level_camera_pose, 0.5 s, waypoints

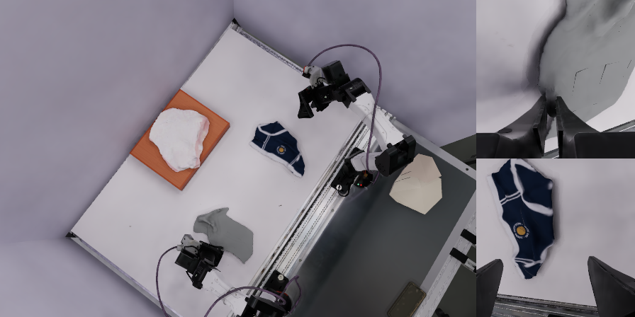R 256 1217 412, -58 81 9, 67 42 61, 83. L -77 1364 -114, 7 92 39, 42 -38 82, 9. Camera 1394, 0 98 18, 100 0 0
R564804353442581509567542561083 L481841221507592539542462582009

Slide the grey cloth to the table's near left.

R564804353442581509567542561084 L479837223504589545544458580000
